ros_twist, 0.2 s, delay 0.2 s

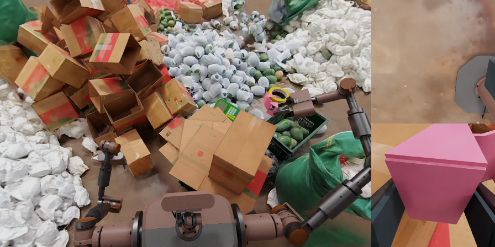R 509 -466 1100, 14 86 -50, 98 -20 -7, 38. L 449 418 661, 0 1 -100, 1 -100 -1, 78. Camera -119 12 1940, 56 -3 -83, -6 -100 -1

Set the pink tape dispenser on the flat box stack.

right_twist: {linear: {x: 0.023, y: -0.017, z: -0.093}, angular: {x: 0.00, y: 0.03, z: 0.05}}
right_gripper: {position: 0.009}
left_twist: {linear: {x: 0.000, y: 0.000, z: 0.000}, angular: {x: 0.00, y: 0.00, z: 0.00}}
left_gripper: {position: 0.078}
